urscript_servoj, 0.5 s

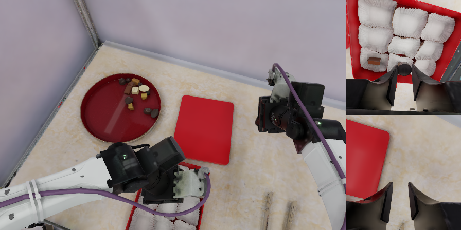R joints 14 122 108 -35 -5 -8, 527 -162 136, 59 26 -76, 40 -92 0, 32. L joints -42 93 71 -49 18 28, 224 56 112, 1 -44 -90, -96 -27 13, 28. Camera 152 1 750, 43 15 -89, 33 -94 0
servoj([0.2482, 2.1209, 1.8833, -0.6153, -0.0946, -0.1395]) # right
rq_move(164) # right
servoj([-0.7347, 1.6223, 1.2323, -0.8527, 0.3201, 0.4935]) # left
rq_move(176) # left

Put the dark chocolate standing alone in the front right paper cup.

servoj([-0.9447, 1.5953, 1.2122, -0.7420, 0.2945, 0.3378]) # left
rq_move(255) # left
